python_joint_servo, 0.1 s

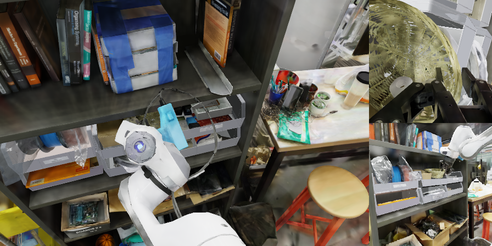R joints 10 -47 -10 -158 -33 150 -73, 457 -12 616, 64 -15 -75, -76 -16 -62, 31. Camera -108 35 1329, 63 -18 -75, -28 -96 0
arm.servo_j([0.179, -0.814, -0.171, -2.756, -0.567, 2.612, -1.280])
arm.gripper.move(0.031)

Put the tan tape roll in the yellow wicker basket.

arm.servo_j([0.196, -0.865, -0.170, -2.757, -0.545, 2.562, -1.292])
